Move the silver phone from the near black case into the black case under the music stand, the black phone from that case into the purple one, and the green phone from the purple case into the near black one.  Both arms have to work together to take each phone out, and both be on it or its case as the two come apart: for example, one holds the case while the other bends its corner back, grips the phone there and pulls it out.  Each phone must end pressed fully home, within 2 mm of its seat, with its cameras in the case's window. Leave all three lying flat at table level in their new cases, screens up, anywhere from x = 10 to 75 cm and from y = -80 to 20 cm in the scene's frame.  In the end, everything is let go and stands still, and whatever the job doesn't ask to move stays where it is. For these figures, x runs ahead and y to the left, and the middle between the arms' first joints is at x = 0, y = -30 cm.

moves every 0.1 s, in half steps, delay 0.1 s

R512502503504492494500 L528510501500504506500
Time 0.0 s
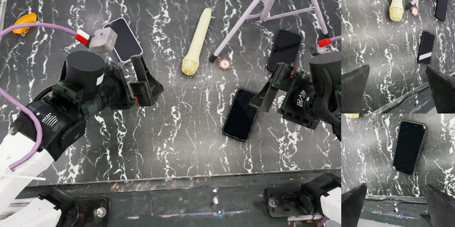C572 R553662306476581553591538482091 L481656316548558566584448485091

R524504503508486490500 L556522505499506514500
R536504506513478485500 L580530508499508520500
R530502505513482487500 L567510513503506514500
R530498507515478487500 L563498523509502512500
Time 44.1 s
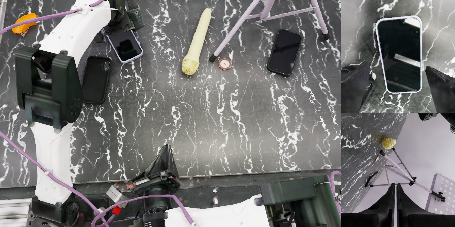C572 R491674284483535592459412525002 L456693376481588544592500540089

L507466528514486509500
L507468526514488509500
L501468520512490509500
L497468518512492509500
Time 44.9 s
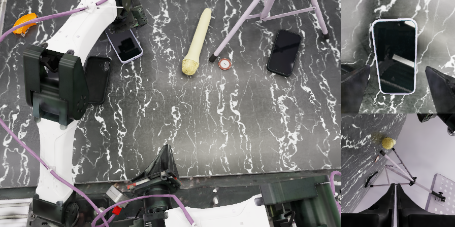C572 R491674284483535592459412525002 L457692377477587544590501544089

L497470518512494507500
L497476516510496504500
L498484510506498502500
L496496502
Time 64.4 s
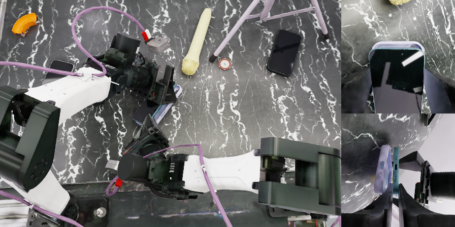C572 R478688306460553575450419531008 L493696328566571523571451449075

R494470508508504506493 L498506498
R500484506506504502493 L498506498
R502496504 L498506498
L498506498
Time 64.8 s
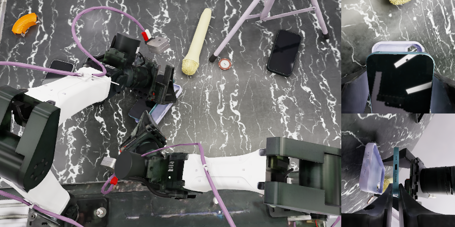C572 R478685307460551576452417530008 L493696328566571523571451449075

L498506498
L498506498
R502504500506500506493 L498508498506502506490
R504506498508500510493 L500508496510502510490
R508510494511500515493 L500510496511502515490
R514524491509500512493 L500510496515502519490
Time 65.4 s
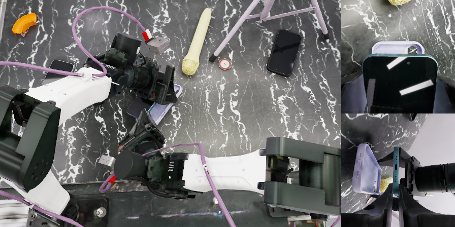C572 R478683308458544579458413527008 L494697328565572525571454447075

R515530487511498511493 L498512496515500521490
R513528489509498512493 L494512496515500523490
R509530486511496513493 L492510496515500523490
R507530484511496513493 L490510494515500523490
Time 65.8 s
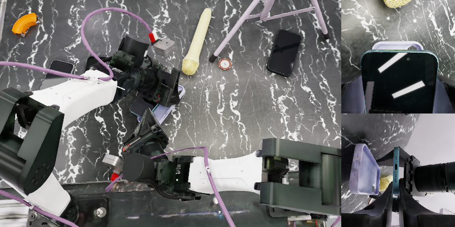C572 R480684308457537582465409523008 L495697328560575529574462445075

R505532484511494513493 L490510494515500523490
R503530482511494513493 L490510494515498523490
R503530482510494510493 L488508493513498521490
R501528482510492508493 L488506493511500519490
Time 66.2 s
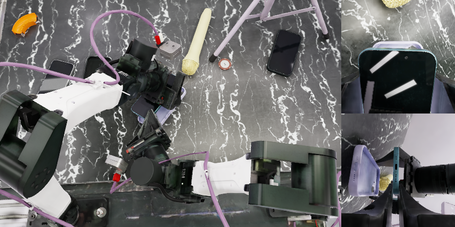C572 R481685308456529585472406518008 L495698328554578533577471443075

R501526482506492504493 L488506493507500512514
R499524484502490502493 L486504493506500510513
R497524484500490498493 L486504495504500508512
R497526484498490496493 L484504493504500508500
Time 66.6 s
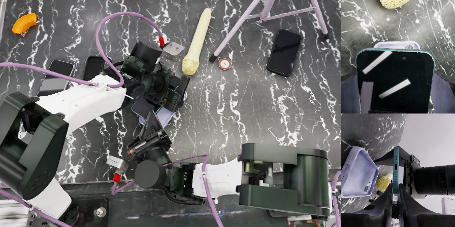C572 R481685308455525586475404515008 L496698328552578534577474442086

R497526484498490496493 L484504493504500506500
R497526484498490496493 L484504493502500506500
R497524486498492496493 L484504493502498506500
R498522492496494494493 L477492489492500508500
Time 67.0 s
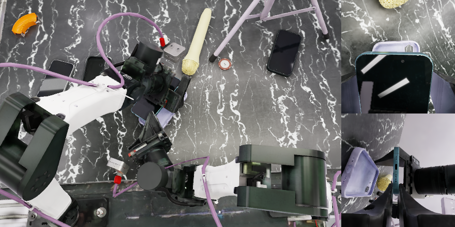C572 R481686306453524585475404514008 L496698328552578535577475442086

R500518498496496496493 L469478484481502511500
R500512500 L463468480475504513500
R502510500 L465458482473504511500
R504506502 L473454489478504505500
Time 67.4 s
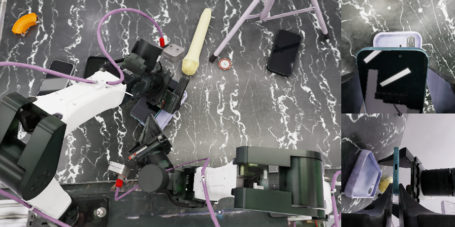C572 R480687305451525584474404514008 L492697325546585526579475443086

R504506502 L484464491486504501500
R504504502 L488470491488504499500
R504504502 L492472494490504498500
R504502502 L494464500490504498500
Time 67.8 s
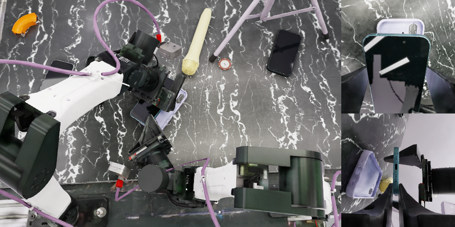C572 R480688305451526583473405514008 L489695322543588518579473445086

L496458506492504496500
L494458506492504496500
L494464504494504496500
L496470504496504496500
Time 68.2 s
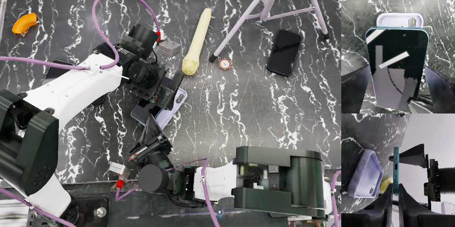C572 R480688305451527583473405515008 L488692322542590513579471446086

L500474504498504494500
L504476508500502492500
L505476512502502492500
L505476514504500492500
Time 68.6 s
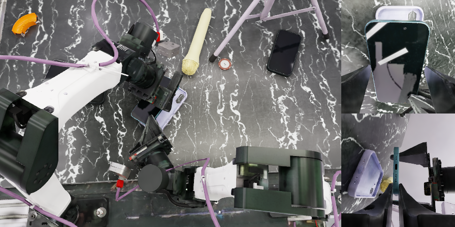C572 R481688305452527583473405515008 L487692321541591510579470446086

L507476516506500492500
L507478514506500492500
L506482510504502494500
L506484508504502494500
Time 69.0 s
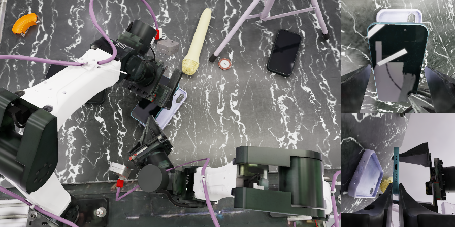C572 R481688305452527583473405515008 L488690322543589511578469446086

L504488506
L500494500
L500496500
L500496500
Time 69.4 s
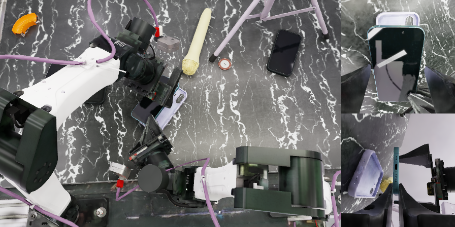C572 R481688305452527583473405515008 L488689323545589511577468445086

L500496500
L500496500
hold
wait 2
L498504498
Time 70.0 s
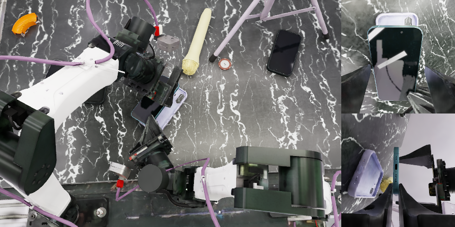C572 R481688305452527583473405515008 L488688323545588512577468445086

L498504498
L498504498
L498504498
L498504498
L498504498
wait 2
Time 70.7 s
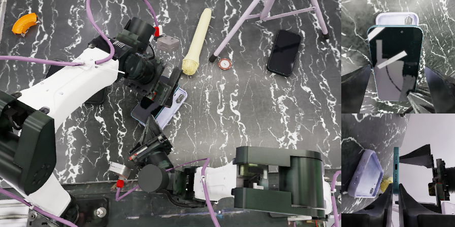C572 R481688305452527583473405515008 L488689323545589512577468445086

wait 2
L500500500500500502460
L500500500500500502460
L500500500500498502460
L502500498498498500460
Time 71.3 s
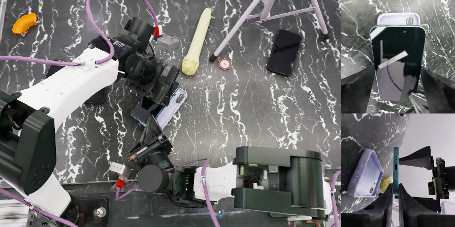C572 R481688305452526584473405514008 L488689323544589512577469444071

L502500498498498500460
L502500498498500500460
R498500500500498500520
R498500500500498500520
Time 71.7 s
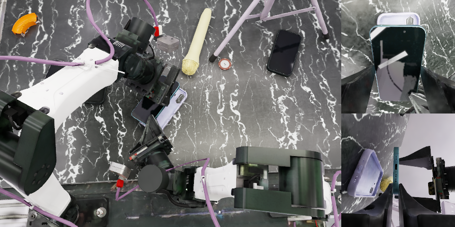C572 R481688305452526584473405514008 L488689323544589512577469444071

R498500498500498500518
hold
hold
R500504500
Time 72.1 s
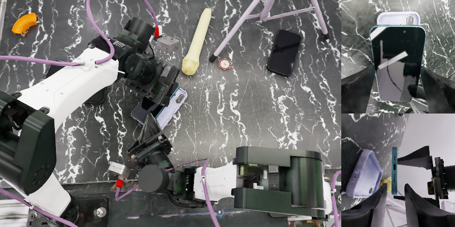C572 R481687305452526584474405514027 L487689323544589512577469445071

hold
R513494479498500500500
R528484459498502500500
R558478465493514512500
R577474476491526526500
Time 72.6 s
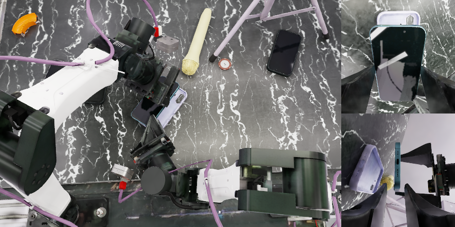C572 R484686302451527583473405514027 L487689323544589512577469445071

R566484493491526524500
R570498509491532524540 L473500513502490504490
R567506517491532524540 L445500523504480510490
R567508521491532524540 L431502527503476514490
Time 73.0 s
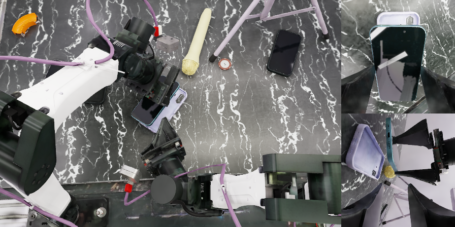C572 R492684301457525587487403521065 L487689324544589513578469446071

R571504523489534527525 L410502534505472520490
R573498530489538529521 L402502531507470522490
R571500527489536527510 L411500526507472522490
R575502528491536528500 L407498527509472522490
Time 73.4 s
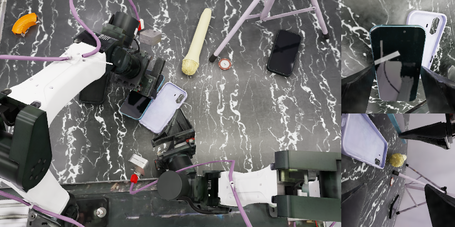C572 R500683304466524591503404527090 L475690329535592519587475458071

R579508526489536527500 L403496527509470524490
R575510524491534524500 L407494523509472522490
R575506524491536526500 L401492525509470524490
R577506524491536528500 L399492525509470524490
